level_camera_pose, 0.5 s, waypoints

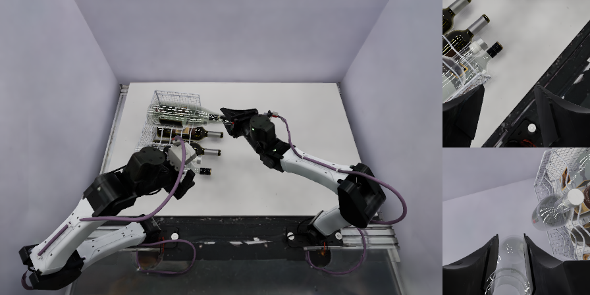R 17 691 529, -45 18 88, -4 97 -22, 30. L -107 686 294, 61 58 54, 66 1 -75, 66. Camera 961, 0 87 49, 100 0 0
R504673382455518588496597478030 L473671323561558554566501425066

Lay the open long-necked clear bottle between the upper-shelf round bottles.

R492670383454504588477596484000
